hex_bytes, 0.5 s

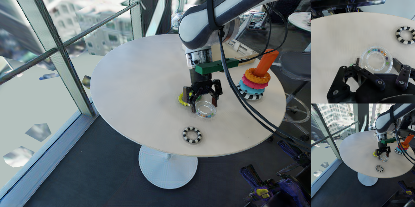R 192 435 377, 20 82 -54, -94 1 -33, 88. Camera 443, 0 73 69, 100 -1 0

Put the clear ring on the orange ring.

8007FE80180080080000F
